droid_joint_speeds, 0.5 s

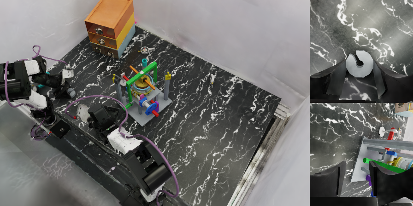R joints 76 85 46 1 14 -47, 164 59 116, 42 67 -61, 73 15 67, 50. L joints 49 70 24 -44 44 88, 167 351 21, 53 -47 -71, -65 -76 2, 54. Camera -167 -423 1105, 42 31 -85, 60 -80 1

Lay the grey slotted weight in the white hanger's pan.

[0.00, 0.00, 0.00, 0.00, 0.00, 0.00, 0.44, 0.00, -0.02, 0.05, -0.06, 0.00, 0.00, 0.85]
